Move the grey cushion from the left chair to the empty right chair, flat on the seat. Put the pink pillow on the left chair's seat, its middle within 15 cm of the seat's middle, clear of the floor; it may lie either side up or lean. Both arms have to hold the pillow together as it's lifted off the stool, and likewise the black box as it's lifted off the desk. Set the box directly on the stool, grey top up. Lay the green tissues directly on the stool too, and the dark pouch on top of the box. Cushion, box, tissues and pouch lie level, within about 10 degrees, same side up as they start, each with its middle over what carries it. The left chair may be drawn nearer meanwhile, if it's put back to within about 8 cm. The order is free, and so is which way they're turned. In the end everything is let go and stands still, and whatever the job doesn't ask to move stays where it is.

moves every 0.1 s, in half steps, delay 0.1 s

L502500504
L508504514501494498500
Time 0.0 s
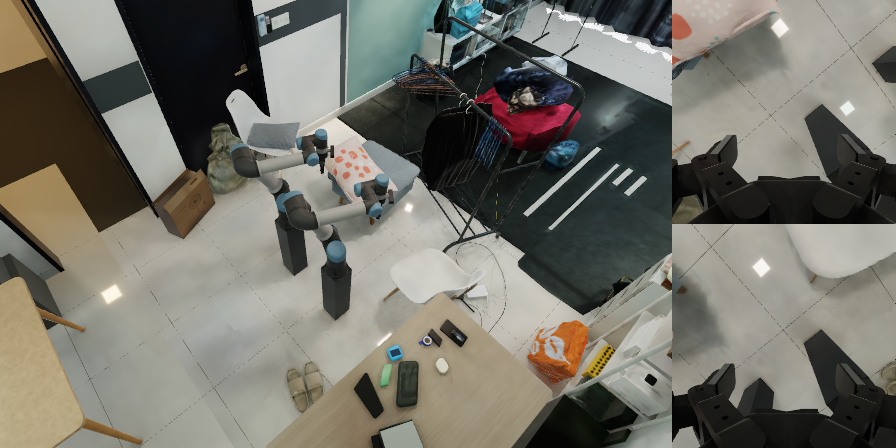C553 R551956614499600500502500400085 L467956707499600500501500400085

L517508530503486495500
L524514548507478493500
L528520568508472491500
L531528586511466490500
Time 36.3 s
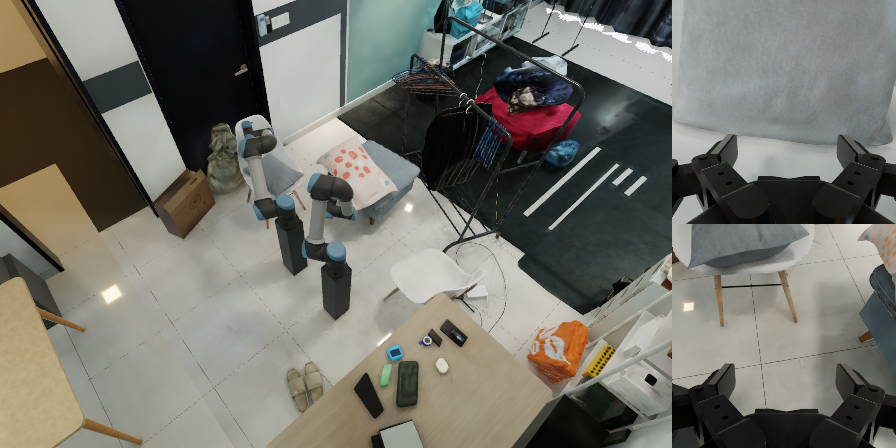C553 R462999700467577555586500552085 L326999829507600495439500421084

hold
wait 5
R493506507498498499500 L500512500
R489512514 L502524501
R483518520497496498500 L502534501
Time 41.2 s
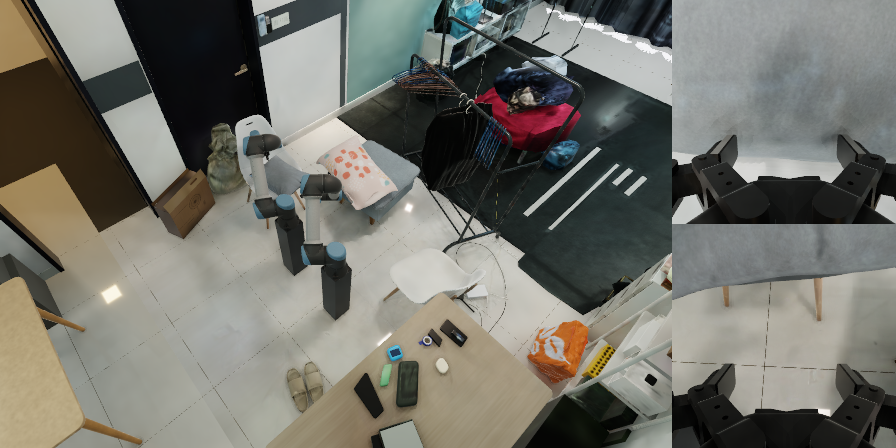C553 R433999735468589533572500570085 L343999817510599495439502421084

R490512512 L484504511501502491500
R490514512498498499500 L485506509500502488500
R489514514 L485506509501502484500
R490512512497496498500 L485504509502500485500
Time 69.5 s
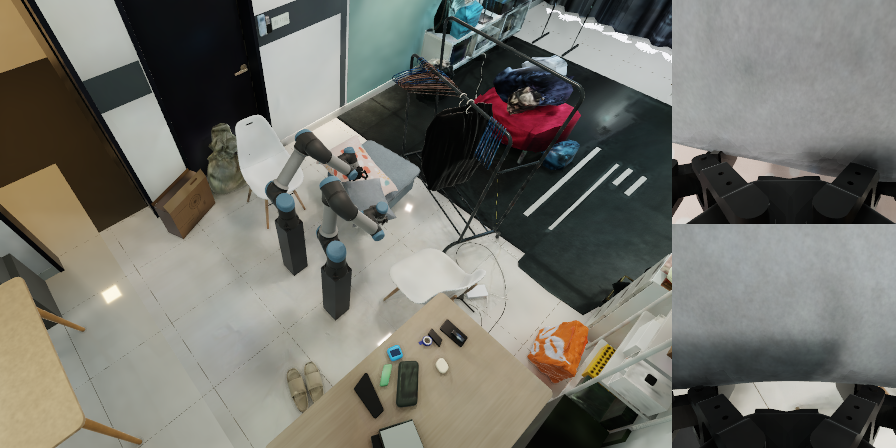C553 R557999640495597526598500518085 L537999742532587462407522471084

R517498477 L528502471498502499500
R518498478501502498500 L528500471
R518498478 L530500472498504499500
R517498477 L530500472
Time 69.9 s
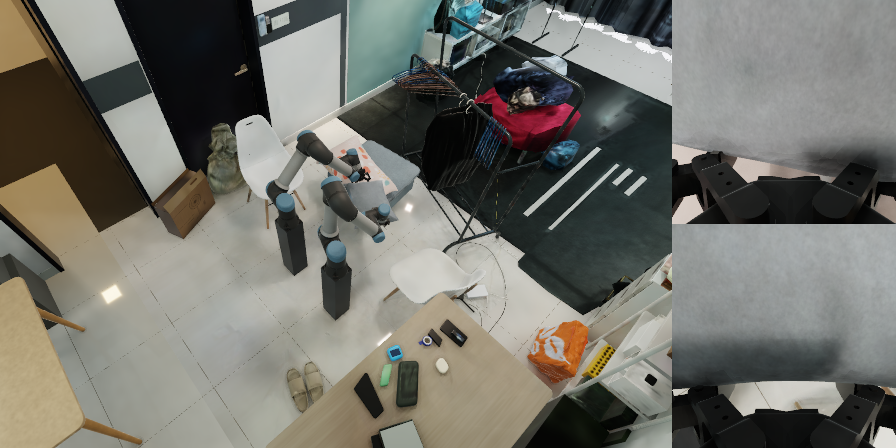C553 R560999636496597525599500517085 L542999738532586461406522472084

R518498476501502498500 L531502470
R511498483 L522500476
R511498483 L522500476500504500500
R513498482500502500500 L524500477
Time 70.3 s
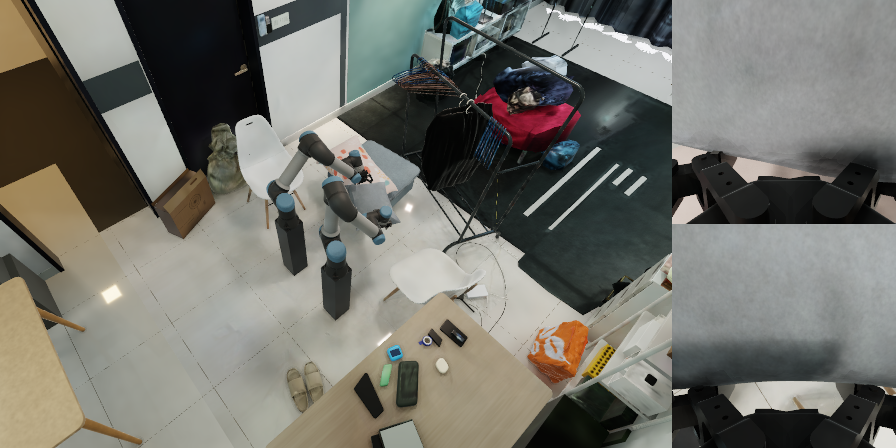C553 R563999632496597525599500516085 L546999734531586461406522473084

R517498477 L528502471
R517498477500504500500 L528502471498502499500
R517498477 L529502469
R518498476 L531502470498504499500
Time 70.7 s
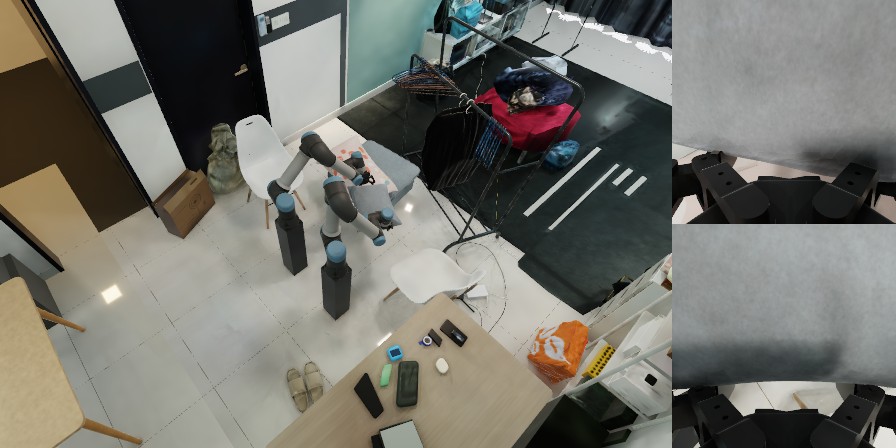C553 R565999628496597525599500514085 L550999730531586460406522474084

R518500476501502498500 L529502469
R518500476 L529500469
R512498484 L519500477
R510498485 L521500478500504500500
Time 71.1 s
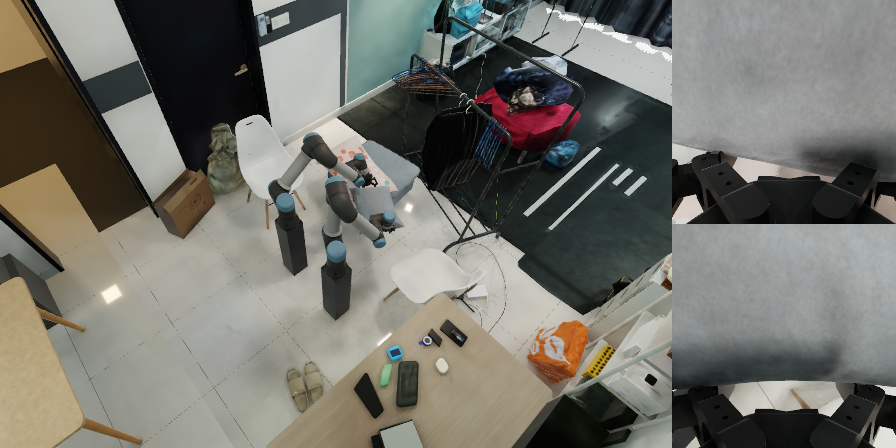C553 R568999624497597525599500513085 L554999727531586459406522475084

R511498483501502498500 L522502476
R515500476 L529502469
R518500476501504498500 L528502468498504499500
R518500476 L529500469
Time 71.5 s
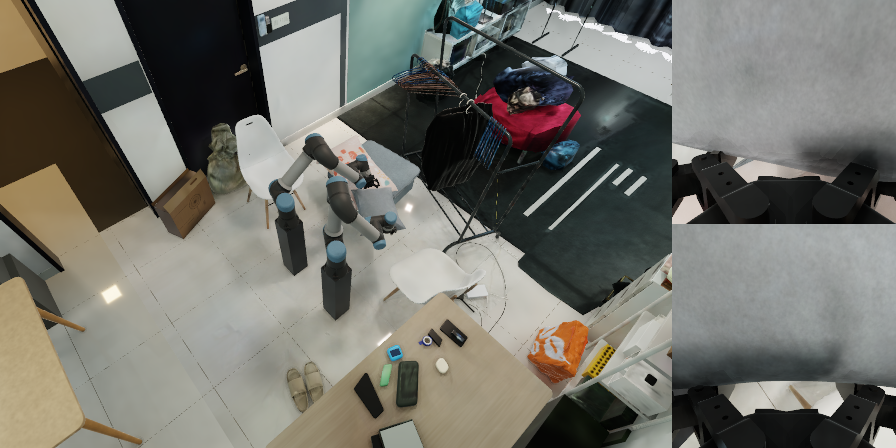C553 R570999620498597525599499512085 L557999724530586459405522477084

R515500476 L529502469
R515500476500502500500 L528502471
R517500477 L526502469500504500500
R512500484 L519500477
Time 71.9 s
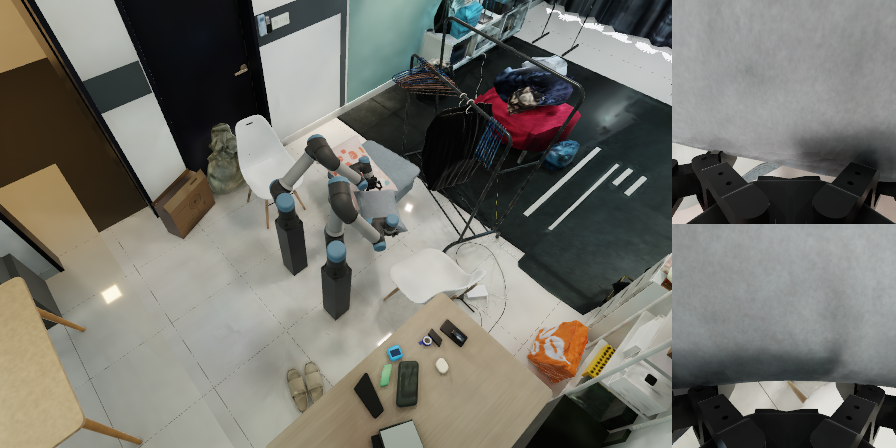C553 R573999615498597525600500510085 L562999719530586458405522478084

R513500482 L521500475
R513500480500502500500 L522500473
R516500475 L528502468
R515502476500504500500 L528502468498504499500
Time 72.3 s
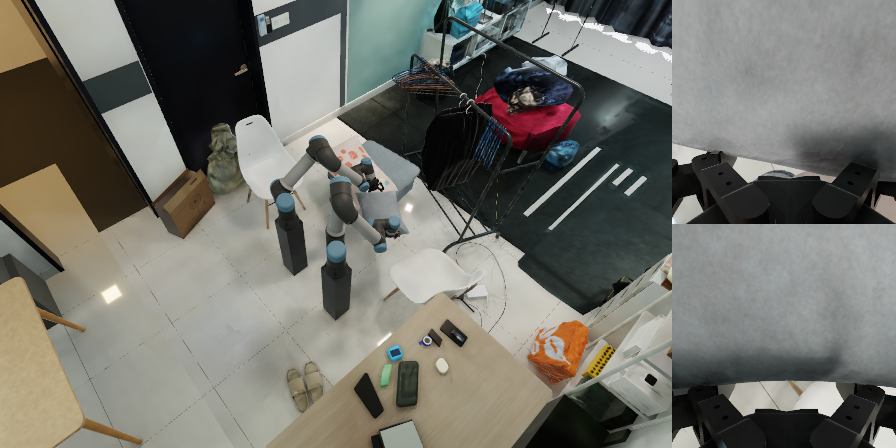C553 R575999612498597524600500509085 L565999715529586458405522479084

R516502475 L528502468
R516502475 L528502468
R516500475499502497500 L528502468
R518500476 L526502469500504500500
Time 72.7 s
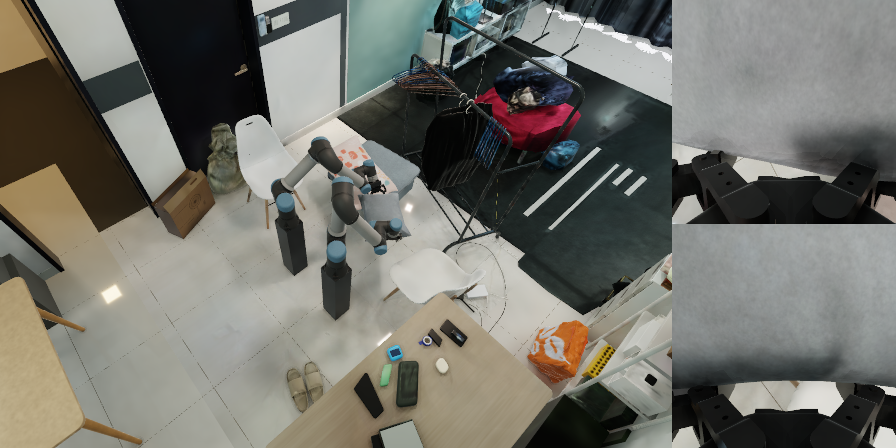C553 R578999608498597524600500508085 L569999712529586457405522480084

R512500484 L521500475
R512500481 L521500475
R512502481500502500500 L522500473
R516502475 L526502467498504499500
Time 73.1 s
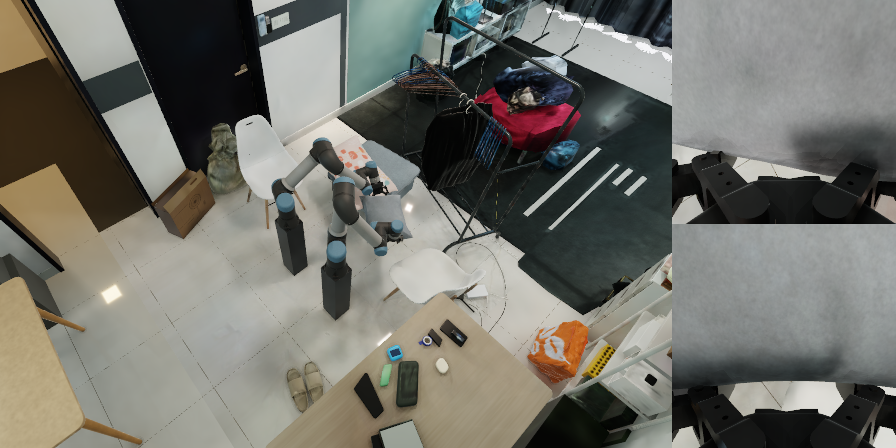C553 R580999604500597524600499507085 L573999708528586457404522481084

R515502476 L526502467
R516500475500502500500 L528502468
R516502475 L528502468
R516502475500504500500 L528502468500504500500
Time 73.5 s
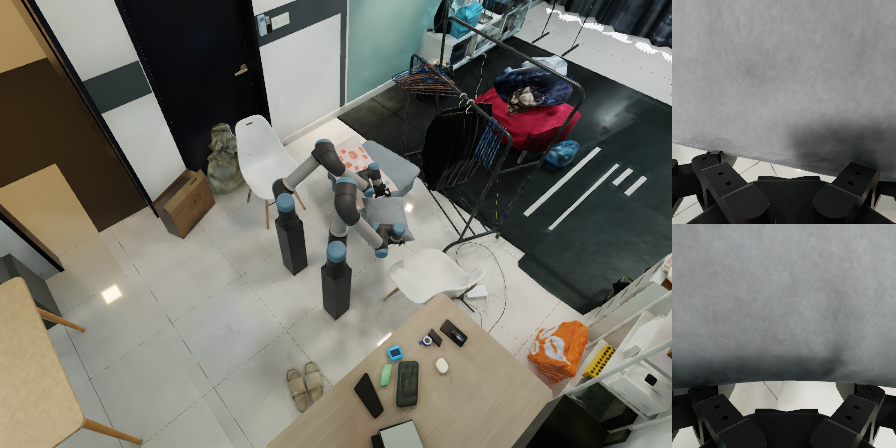C553 R582999600500597523600499506085 L576999704528585456404522483084

R516502475 L526502467
R512500481 L519500474
R513500482 L519500474
R512500481501502498500 L522500473498502499500
